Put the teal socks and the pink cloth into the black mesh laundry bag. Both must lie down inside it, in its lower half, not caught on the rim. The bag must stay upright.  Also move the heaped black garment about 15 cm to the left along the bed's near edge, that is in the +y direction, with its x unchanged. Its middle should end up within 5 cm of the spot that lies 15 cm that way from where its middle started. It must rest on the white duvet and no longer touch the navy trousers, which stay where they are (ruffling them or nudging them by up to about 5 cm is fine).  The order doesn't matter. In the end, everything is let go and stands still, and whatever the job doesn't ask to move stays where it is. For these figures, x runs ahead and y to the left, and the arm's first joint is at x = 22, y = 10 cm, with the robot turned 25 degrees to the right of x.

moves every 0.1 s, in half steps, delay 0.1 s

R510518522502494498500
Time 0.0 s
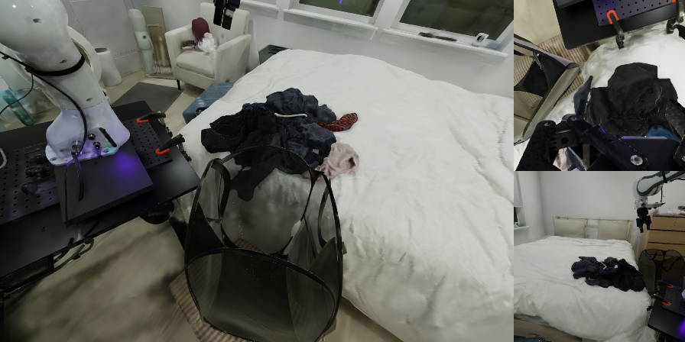C548 R477539404479595479463513592088e383452374

R519536545505488497500
R528552565507482497500
R523546558506484499500
R524550560508484500500
R530550565511482498500
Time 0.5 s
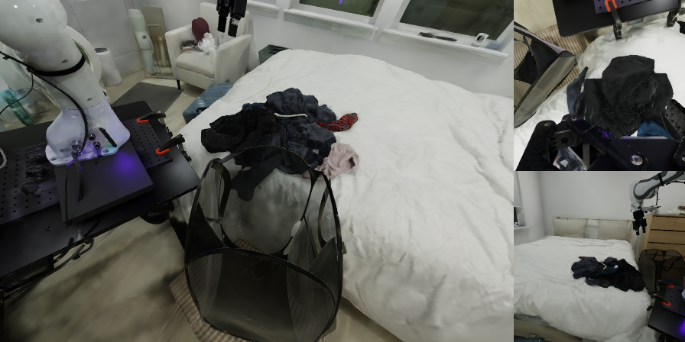C548 R480545411482596479457512589088e386452377

R532554572511480498500
R525542558508484500500
R526544561508484500500
R530546565511482498500
R536550575513480498500
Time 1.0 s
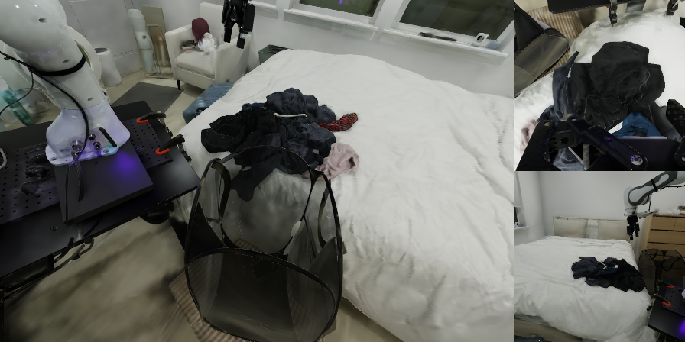C548 R484554421486597481448509585088e392453381

R528540561510484500500
R530542563508484500500
R535544568511482498500
R541550578511480498500
R534540564508484500500
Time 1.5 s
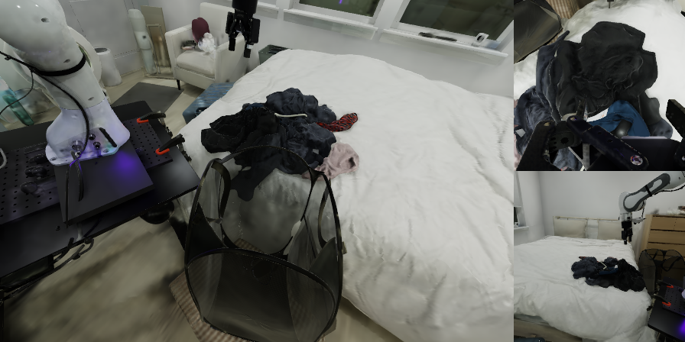C548 R488563432490598484439507579088e398454386

R536546564508484500500
R537550567511482498500
R541558572511480498500
R533546560508484500500
R533550560508484500500
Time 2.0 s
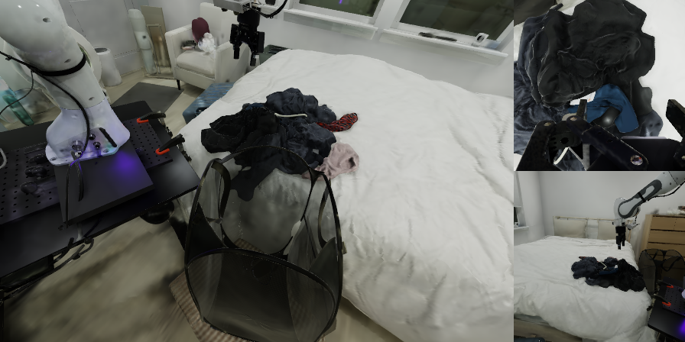C548 R493573442494599487431505572088e405457392

R536556563511482498500
R537564567513480498500
R532552555511484498500
R532558553511484498500
R534562556511482498500
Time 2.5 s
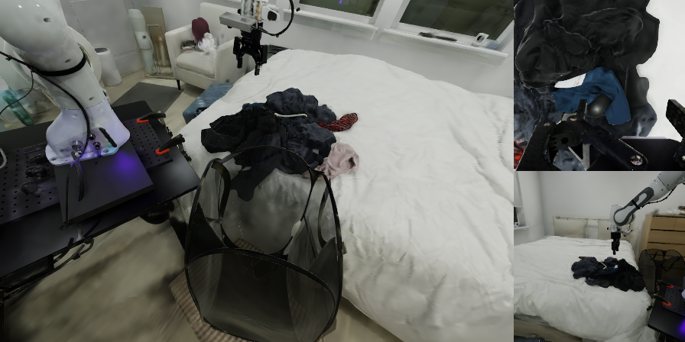C548 R497584451496600491424503565088e413461398

R533566558511480498500
R528556551508484500500
R528554544508484500500
R527546540508486500500
R525540536509488498500
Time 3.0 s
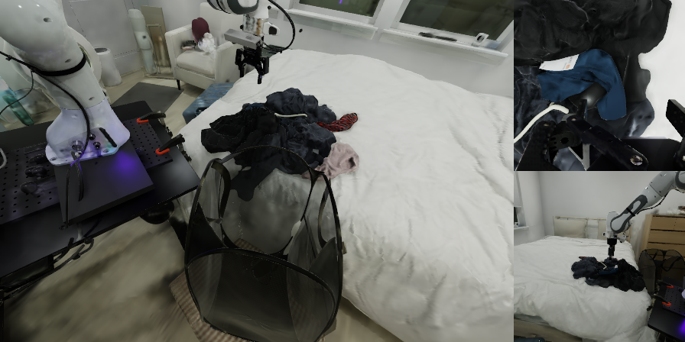C548 R500595458498600495418502557088e419465403

R524534531508490500500
R521528529506492499500
R520522524506492499500
R520518524506494499500
R518516522506494499500
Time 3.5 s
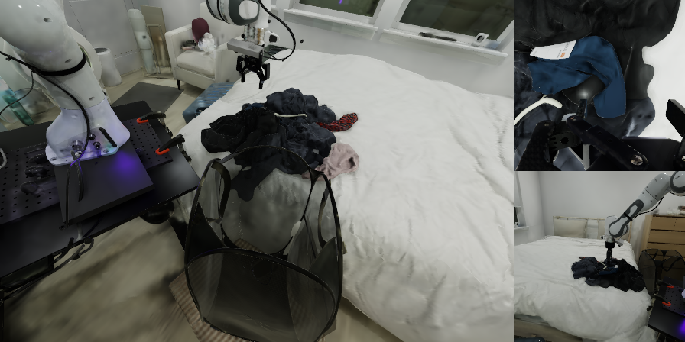C548 R501602461500600497415501552088e423469406

R518516520506494499500
R518516520506494499500
R517512518506496501500
R515508515506496501500
R516502513
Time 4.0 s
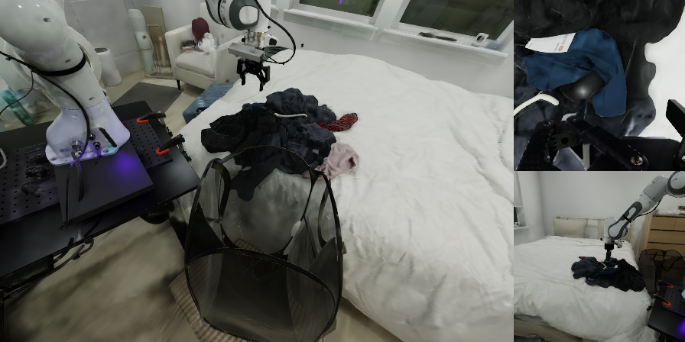C548 R502605463500600498413501550088e425470407

R514500513
R514498511
R512498511
R513500509
R509500506
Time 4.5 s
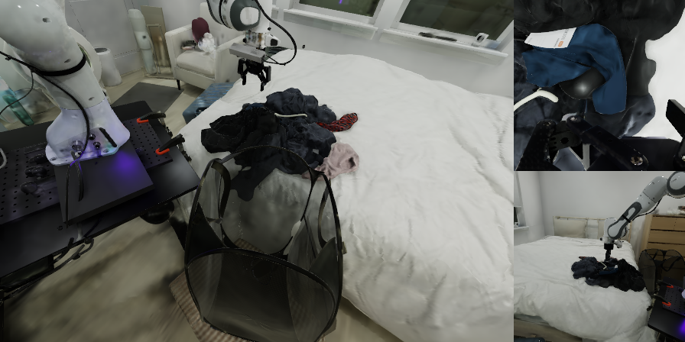C548 R503605464500600499413500549088e425471407

R503502505
hold
hold
hold
hold
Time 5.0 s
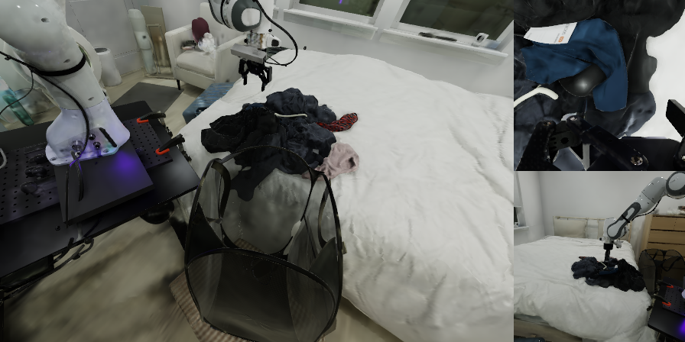C548 R504605465500600500413500549088e427472408

hold
R509526508
R517552518
R521572525
R527588530
R528594534
R528588534498502500500
R523564527
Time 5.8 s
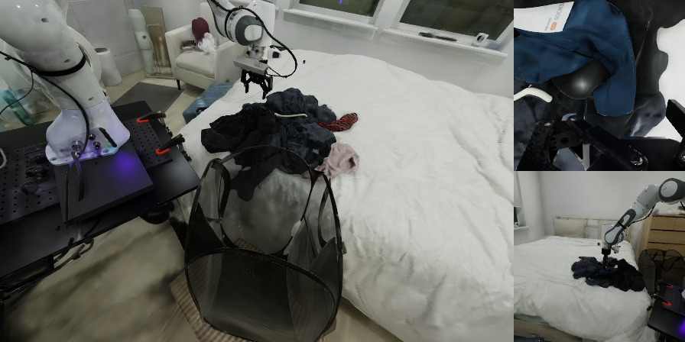C548 R507617468499600501413499549088e433479412

R518554522
R515542517
R512538513
R508530510
R507528507
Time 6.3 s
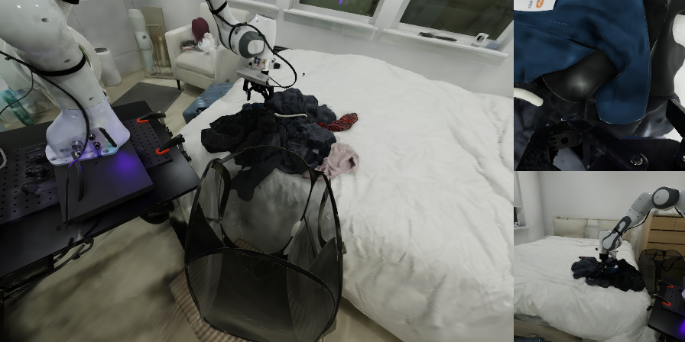C548 R509627471499600501413499548088e438487416

R505524507
R503522507
R503520505
R503520505
R503520505
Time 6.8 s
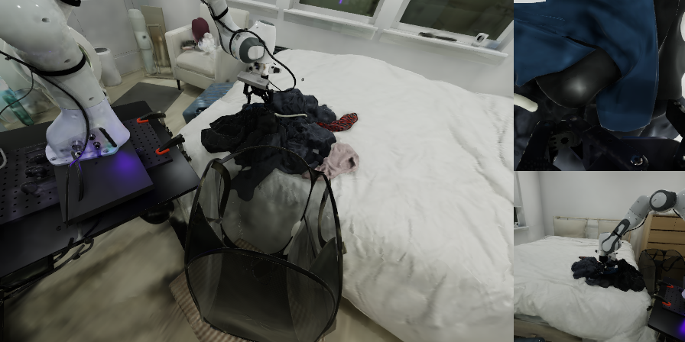C548 R510632471499600501413498548088e439490417

R503516505
R504510503
R502506502
R502504502
R502504502
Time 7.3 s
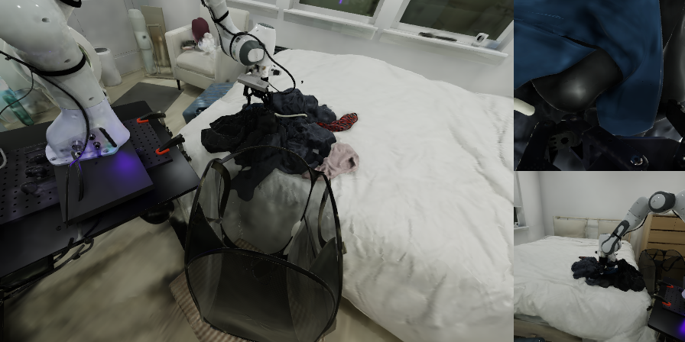C548 R510634471499600501413498549088e440492417

R502504502
R502502502
R504502501
R505502497
R505500495
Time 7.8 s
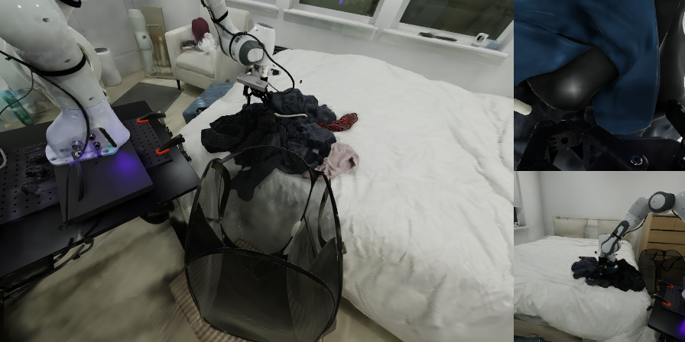C548 R509634472499600501413499550088e440492418

R505500497
R503500496
R503500496
R503500496
R503500496
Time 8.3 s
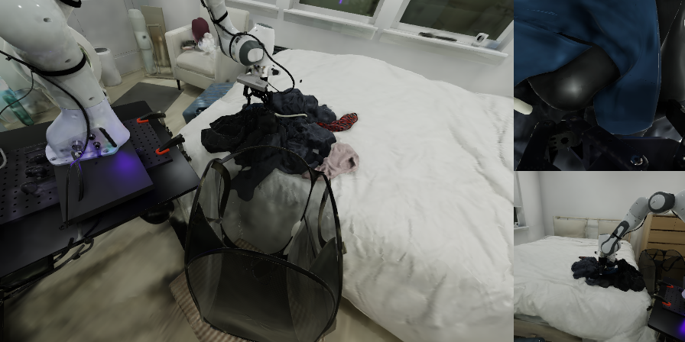C548 R510634472500600500413500550088e439492418

R503500496
hold
hold
hold
hold
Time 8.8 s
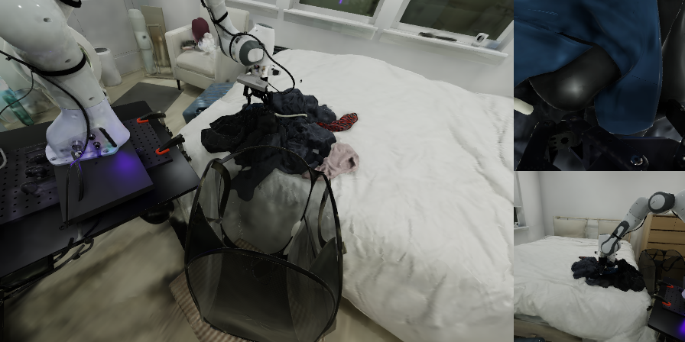C548 R510634472500600500413500550088e440492418

hold
hold
hold
hold
hold
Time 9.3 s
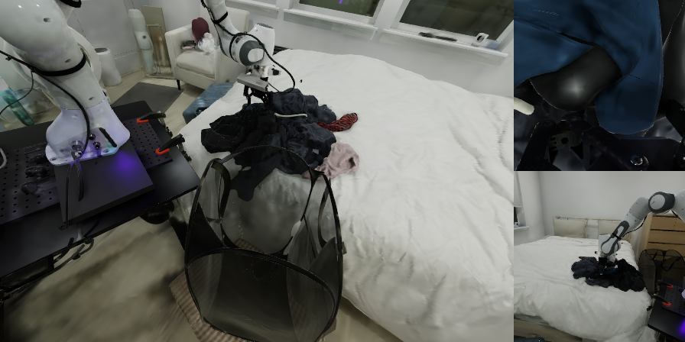C548 R510634472500600500413500550088e440492418

hold
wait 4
R500500500500500500460
R500500500500500500460
R500500500500500500460
R500500500500500500460
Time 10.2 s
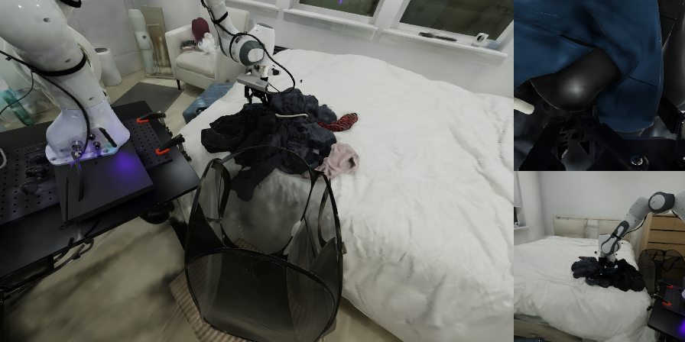C548 R510634472500600500413500550069e440492418

R500500498500500500460
R498502498500500500460
R498502498500500500460
R498502498500500500460
hold
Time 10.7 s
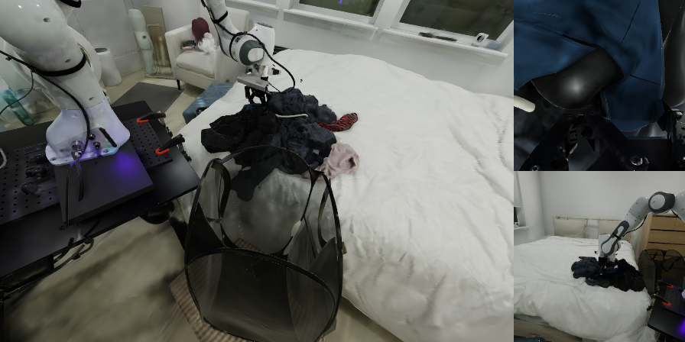C548 R510634472500600500413500550061e439492418

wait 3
R499482496
R499462496
R499438494
R498414489
R495374476
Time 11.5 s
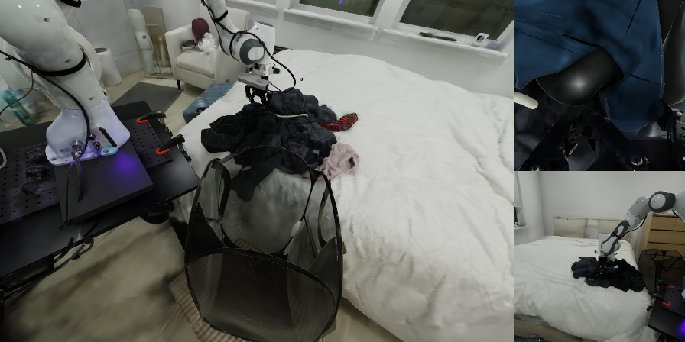C548 R511632472501600500413501550060e439490417

R484344466
R474324456
R466360465
R461360463499498506490
R456406477499498506490
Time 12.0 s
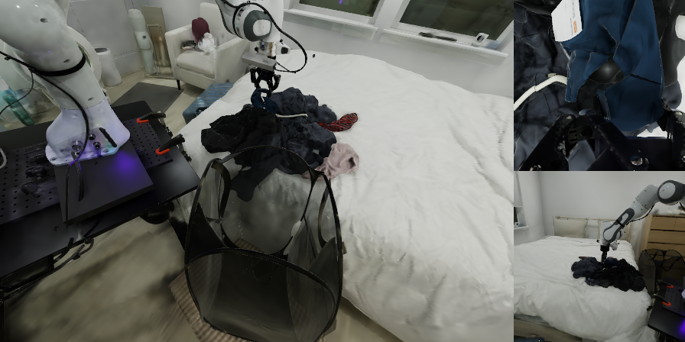C548 R516609466503600500414502551060e433479411

R457438489501496506490
R460464498501496506490
R463480503501496506490
R464484505501496506490
R468482506501496506490
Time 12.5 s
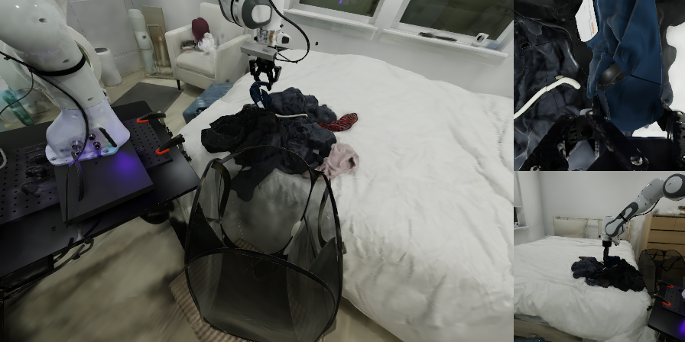C548 R514602464502600499414502551060e429474407

R472480509
R478480508
R487486505
R493494503
hold
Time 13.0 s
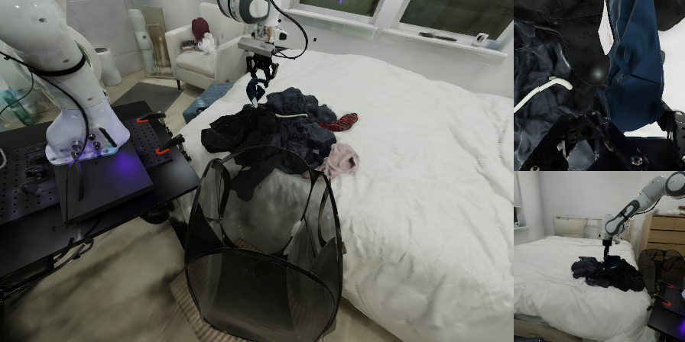C548 R511599464500600499413500549060e427472407

R502506500
R504506501
R504506501
R505504503
R504504503
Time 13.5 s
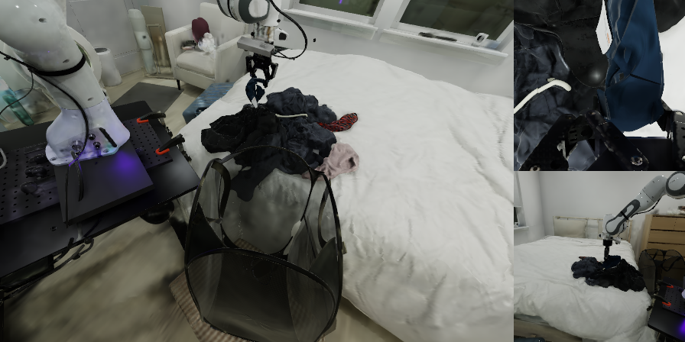C548 R510599464500600500413500549060e427472406

R504504503
R504504503
R504504503
R504504503
R505504503
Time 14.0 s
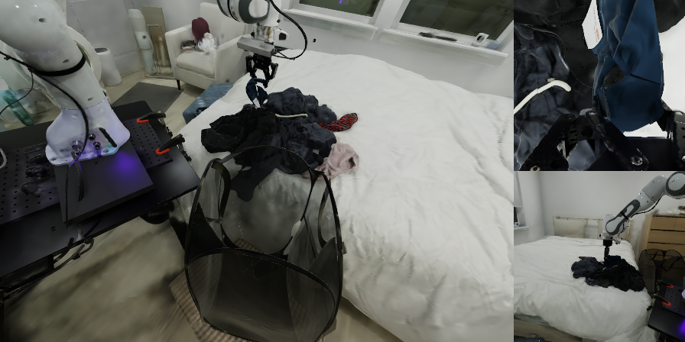C548 R510599464499600500413500549060e427472406

R505502505
R505500505
R505500505
R507500504
R505500503
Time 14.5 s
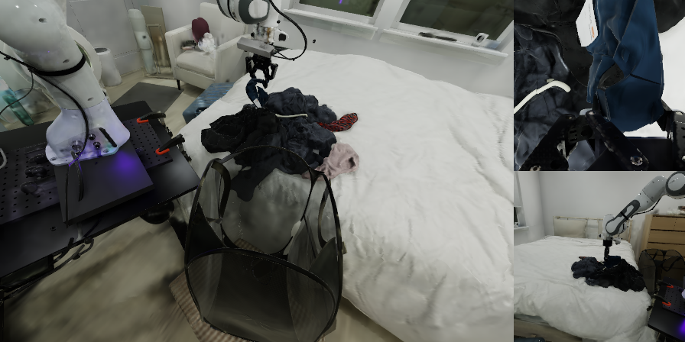C548 R510600464499600500413500549060e427472406

R505500503
hold
hold
hold
hold
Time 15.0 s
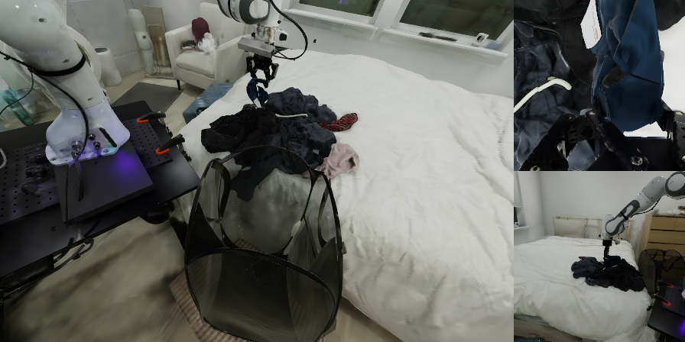C548 R511600465500600500413500549060e427472407

hold
hold
hold
hold
hold
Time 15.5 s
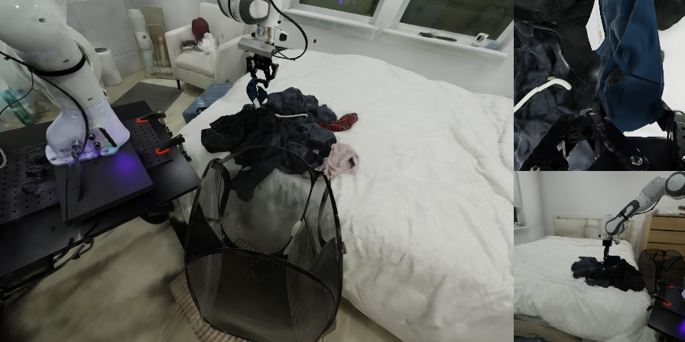C548 R511600465500600500413500549060e428472407

hold
hold
hold
hold
hold
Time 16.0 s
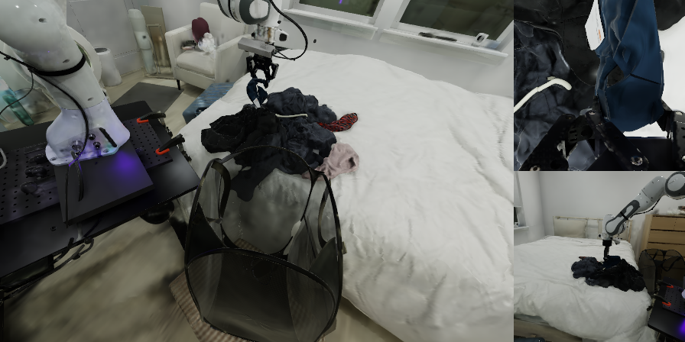C548 R511600465500600500413500549060e427472406

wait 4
R498452487
R499406477
R497362465
R490332457
R485322452
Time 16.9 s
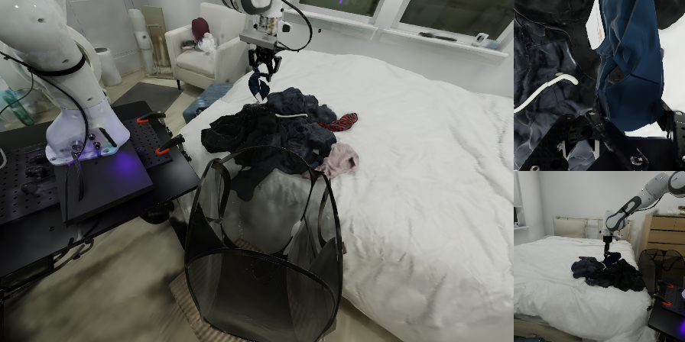C548 R513590463501600501413501550060e424469404

R479324451
R479334445
R480344437499498506490
R482358419501498506490
R485368405501498506490
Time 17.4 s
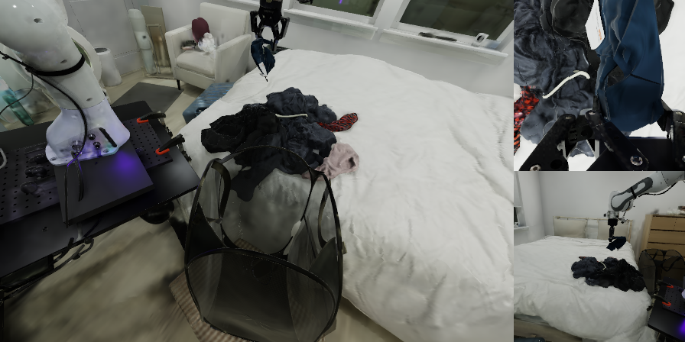C548 R513558454501600500413501550060e413460394

R487386383501498506490
R486400371501498506490
R485428374501500506490
R482450386
R480468398
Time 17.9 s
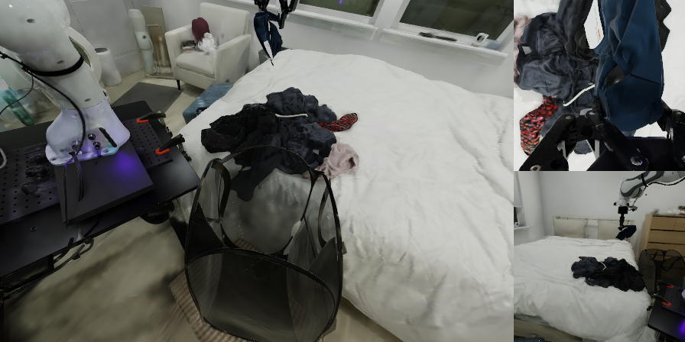C548 R514538433500600500413500549060e404455386

R476486426
R474494425
R474498419
R474498405
R476498419
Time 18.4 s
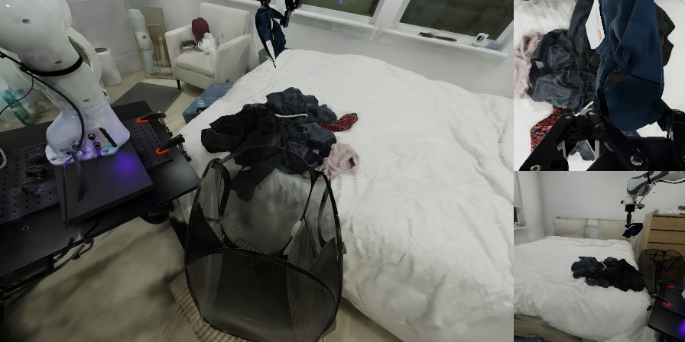C548 R515535418499600500413499550060e401454383

R474498415
R474498415501498504490
R474500405
R475500421
R476500418
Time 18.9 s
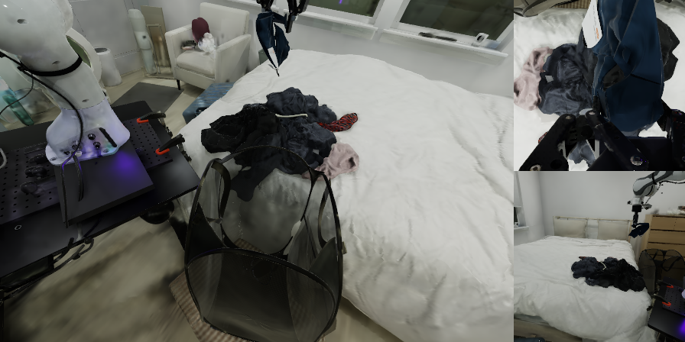C548 R515535402499600501413498550060e399454379

R474500415
R476500405
R475500421
R476500418
R476500416497496504490
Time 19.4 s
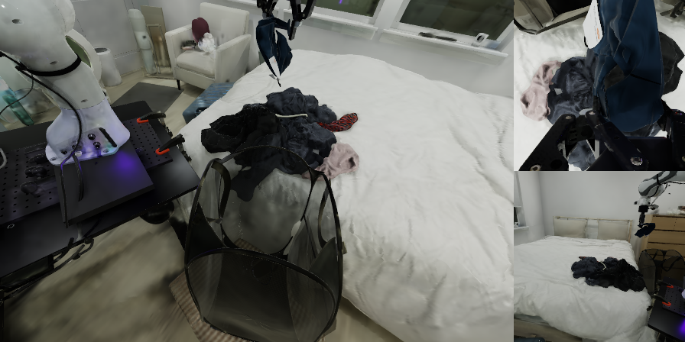C548 R515535387499600502413498550060e397453377

R476500405497496505490
R478500420497498505490
R478500418
R481498414
R483498405
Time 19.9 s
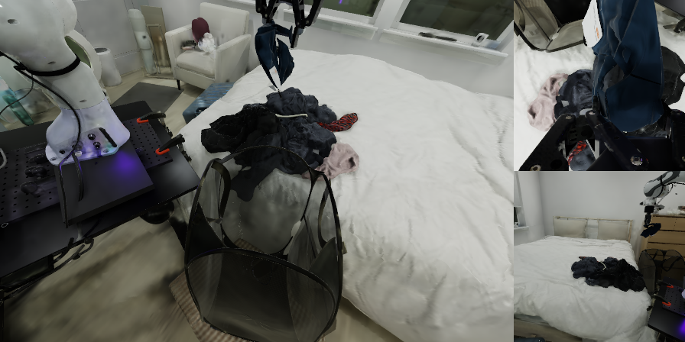C548 R515535372498600502413497549060e397453375

R483498421
R486498418
R489498416
R491496404497496504490
R494496419497496504490
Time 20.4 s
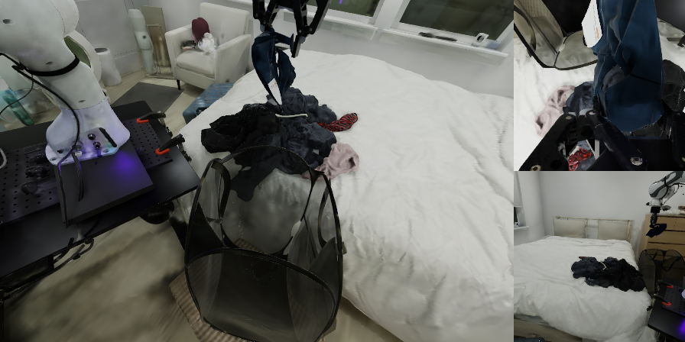C548 R514535357498600502413497549060e397453373

R497498416497498505490
R497500414497498505490
R499500404498498508490
R500500420499498506490
R500506418499498506490
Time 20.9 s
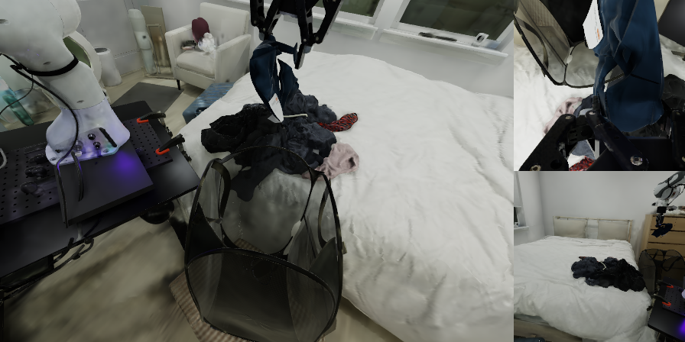C548 R513535341498600501413498548060e399454371

R502512421501498506490
R502516413501500506490
R502514429
R503528433
R505544438
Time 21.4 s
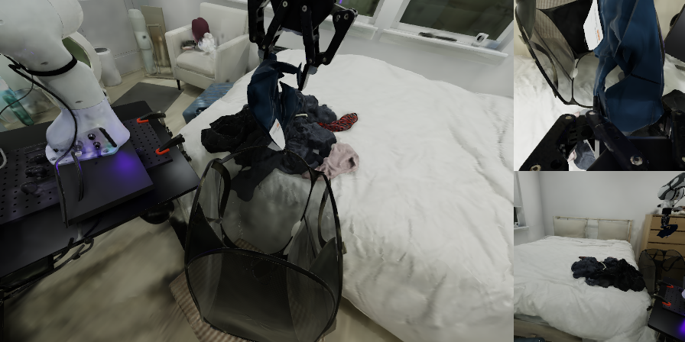C548 R513537326497600500412497548060e404455370

R505558434
R507550446
R509560457
R509572467502498500490
R508584473
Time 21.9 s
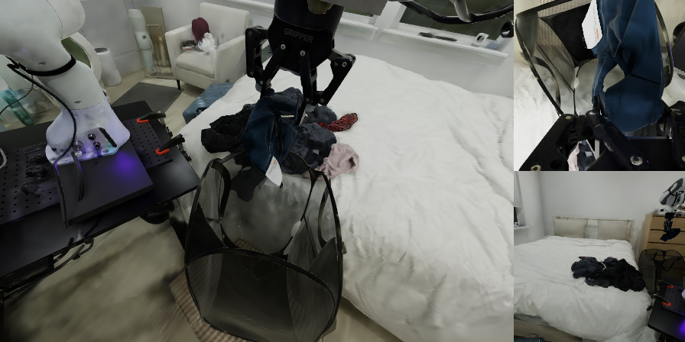C548 R513547317495600501413495548060e410457368

R504574478
R499580485
R497584493
R496592499
R496576501
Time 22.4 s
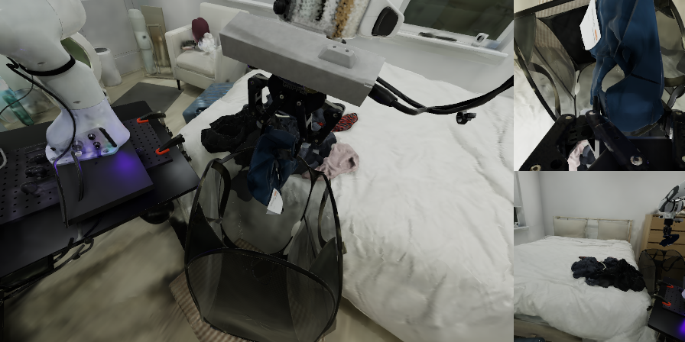C548 R514561313494600501412495547060e417460368

R496580501
R496584501
R496592501502500500490
R496578501
R496580501
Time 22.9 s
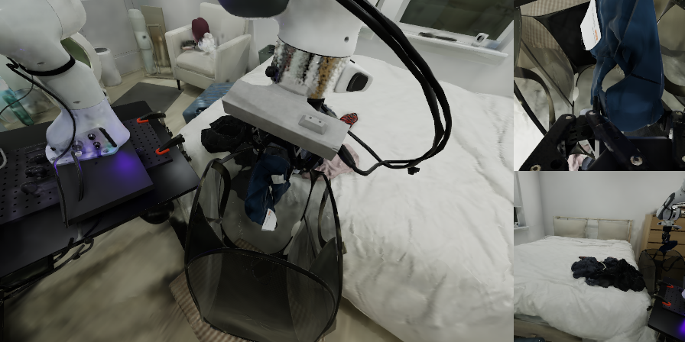C548 R514576313494600501412494547060e422463368

R498584502
R498594502
R496576501
R496580501
R498582502
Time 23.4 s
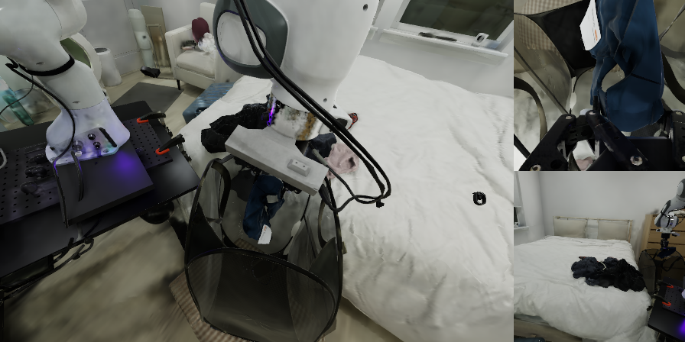C548 R514592313493600501412493547060e430468367

R498592502
R496576501
R496580501
R498582500502498500490
R498590502
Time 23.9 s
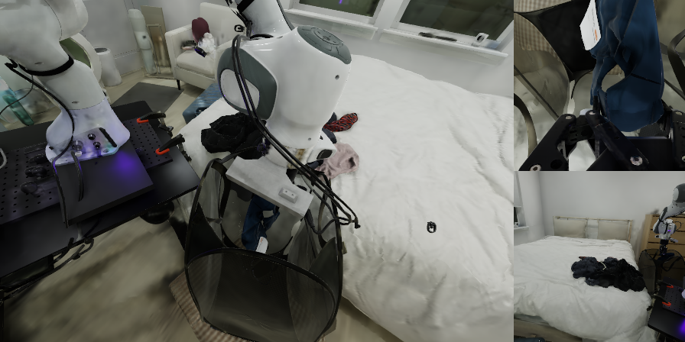C548 R514607314493600501412493547060e436474366

R498574500
R503578496
R505580495
R509588496500500500490
R509574496
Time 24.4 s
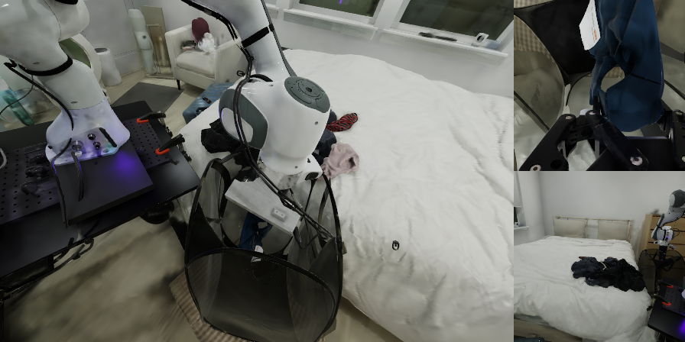C548 R512622314492600502412492547060e443481364

R509580494502500502490
R511584494
R512592492
R512576492
R512574492500500500490
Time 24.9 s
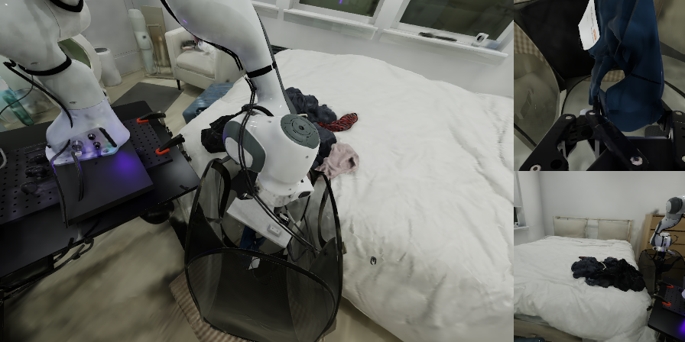C548 R512637314490599503412490547060e449490361

R511566494
R513560495500500500490
R513546495
R511540494
R511534494
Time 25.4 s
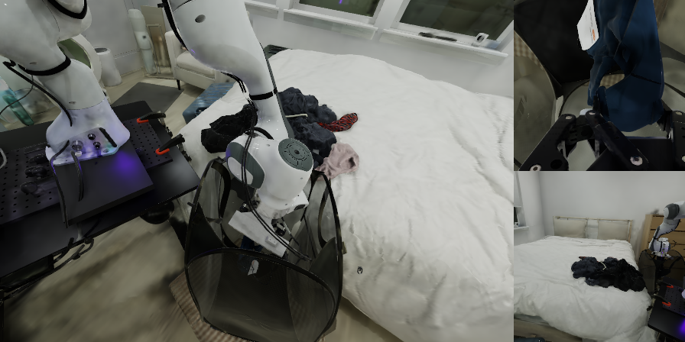C548 R512648314488599503412488547060e454498359

R511528494500500498490
R509526496
R509524496
R509522496500500500490
R509522496
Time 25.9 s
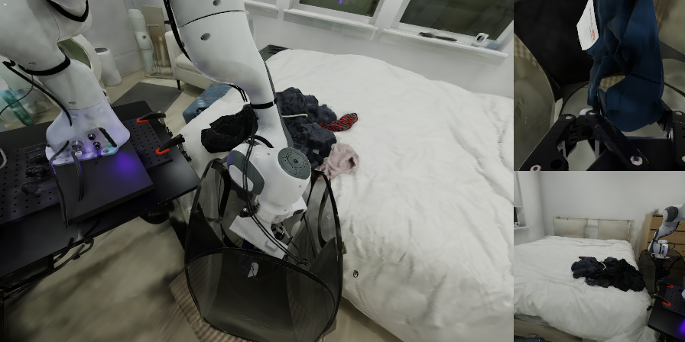C548 R512653314488599503412488547060e455502358

R509520496
R509514496502502498528
R507508497502502498528
R507504497500502498528
R507500497500502498519
